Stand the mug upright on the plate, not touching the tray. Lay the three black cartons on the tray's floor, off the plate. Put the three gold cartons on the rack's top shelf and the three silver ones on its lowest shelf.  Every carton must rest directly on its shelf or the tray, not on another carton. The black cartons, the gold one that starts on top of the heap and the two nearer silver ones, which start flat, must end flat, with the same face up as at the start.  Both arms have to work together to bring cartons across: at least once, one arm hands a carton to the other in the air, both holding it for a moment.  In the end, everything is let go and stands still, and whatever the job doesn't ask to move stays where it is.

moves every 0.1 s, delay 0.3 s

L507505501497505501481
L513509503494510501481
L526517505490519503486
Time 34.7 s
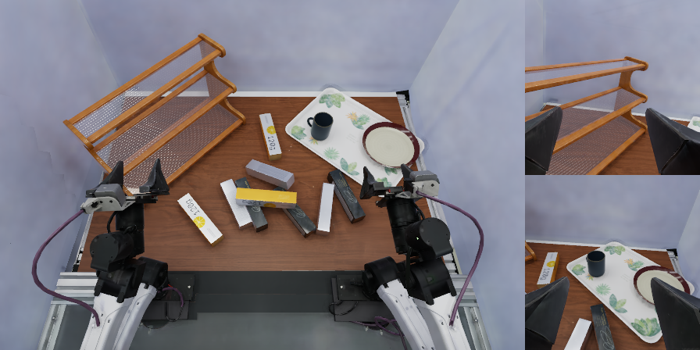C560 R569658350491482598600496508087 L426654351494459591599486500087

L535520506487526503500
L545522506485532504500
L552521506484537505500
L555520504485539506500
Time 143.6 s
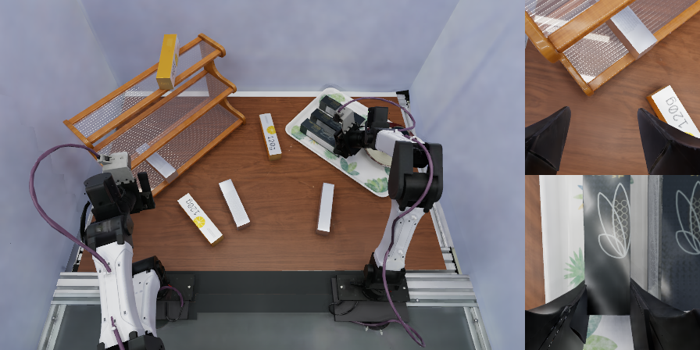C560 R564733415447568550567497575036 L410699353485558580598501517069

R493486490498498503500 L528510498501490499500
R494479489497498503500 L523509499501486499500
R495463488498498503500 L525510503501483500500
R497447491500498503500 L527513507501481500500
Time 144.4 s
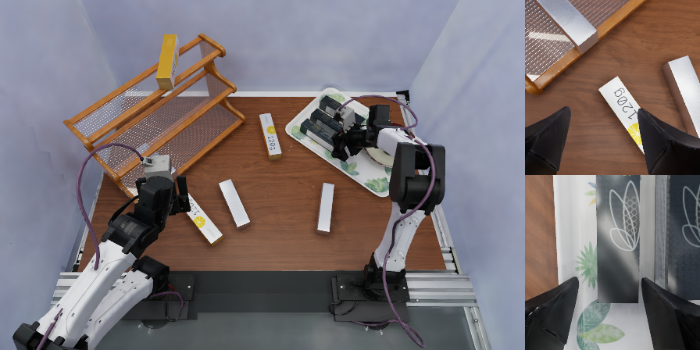C560 R563728413447570548566500575067 L436703353492557581600501509069

R533463457498526504500 L537496503512479498500
R540479455498533503500 L538498502512480499500
R540490453499535504500 L540501501511482500500
R538489458502536505500 L542503499511483501500
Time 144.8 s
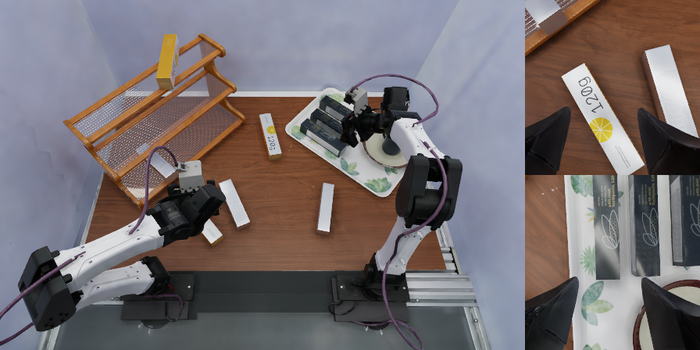C560 R567705411449566556570494571067 L453709353484559579598504518069

R535487458505536505500 L540503499511485501500
R532486458506535505500 L537504499511486502500
R531486457506535504500 L524505500510488503500
R531489456506535504500 L515506501509490504500
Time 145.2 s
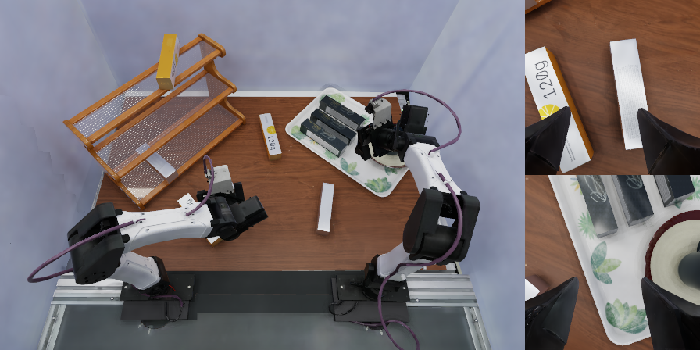C560 R578702395467566568589497546067 L471713352475556579596502529069

R530492458505534504500 L501504502508493505500
R529496461504532504500 L493501504507496505500
R526498468503527503500 L490495505506498505500
R523502472501524503500 L489492505506499506500
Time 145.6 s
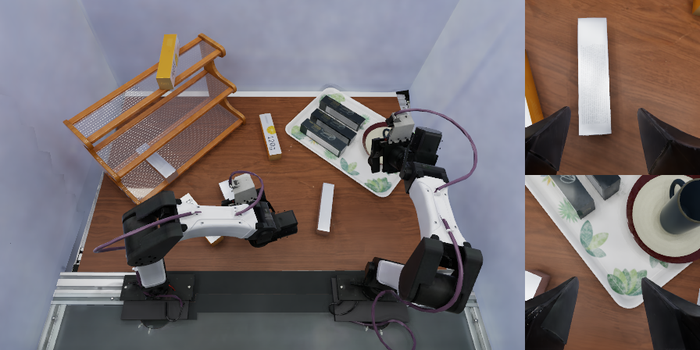C560 R586698381489560579599497516067 L484719350469554578593498538069

R518506478499517503500 L490492504506499506500
R514508481497512503500 L490492504505500507500
R509510486496508503500 L489492505505500508500
R505510490496505503500 L488492505505500508500
